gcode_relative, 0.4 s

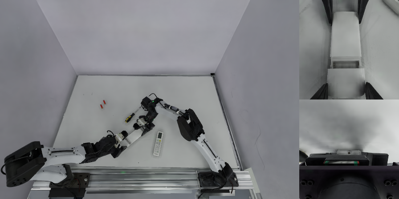R 281 33 15, -50 56 -66, -73 -68 -2, 54. L 187 135 38, 44 -49 -75, -74 -67 1, 53. Camera -116 -25 964, 56 -1 -83, -1 -100 0

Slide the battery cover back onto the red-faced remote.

T1 G91 G1 X0.0 Y0.0 Z0.0 A0.0 B0.0 C0.0 S12.8
T2 G91 G1 X1.3 Y-0.8 Z-9.2 A0.6 B0.8 C0.4 S47.5
